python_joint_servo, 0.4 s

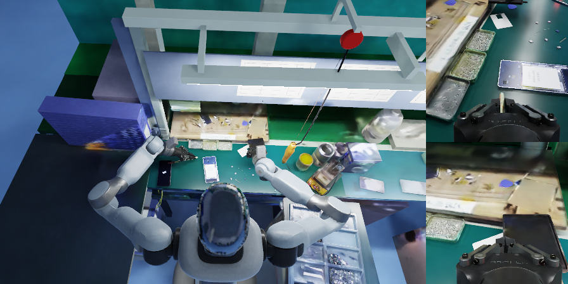R joints -18 38 -34 103 84 -23 41, 607 -196 62, 75 12 -65, 15 -99 -1, 2. L joints 4 -40 39 -78 -33 19 53, 548 134 44, 16 -65 -74, -97 -24 0, 9. Camera -145 28 1368, 52 0 -86, 1 -100 1
right.servo_j([-0.313, 0.664, -0.596, 1.792, 1.471, -0.404, 0.718])
right.gripper.move(0.002)
left.servo_j([0.073, -0.692, 0.678, -1.359, -0.568, 0.339, 0.930])
left.gripper.move(0.009)

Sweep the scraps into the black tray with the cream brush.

right.servo_j([-0.359, 0.510, -0.627, 1.910, 1.390, -0.370, 0.551])
right.gripper.move(0.000)
left.servo_j([0.158, -0.625, 0.630, -1.518, -0.651, 0.471, 0.742])
left.gripper.move(0.005)
